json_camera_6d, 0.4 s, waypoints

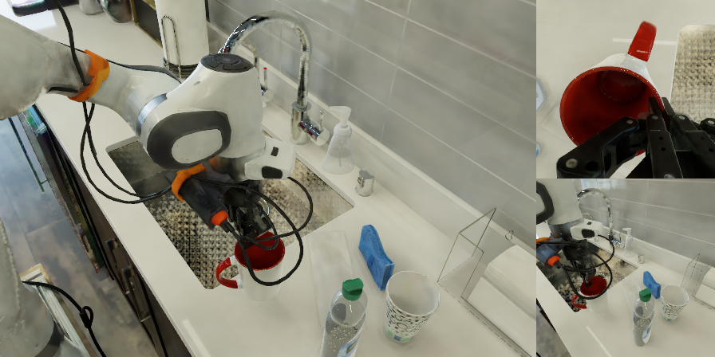R -38 111 831, 5 77 63, -59 -49 64, 6. Camera 798, 0 -73 -68
{"arm": {"position": [-0.038, 0.111, 0.831], "rotation": [-0.805, 0.407, -0.432, -0.591, -0.490, 0.641], "gripper": 0.006}}

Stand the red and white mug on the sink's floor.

{"arm": {"position": [-0.113, 0.060, 0.964], "rotation": [-0.806, 0.408, -0.429, -0.589, -0.491, 0.642], "gripper": 0.000}}
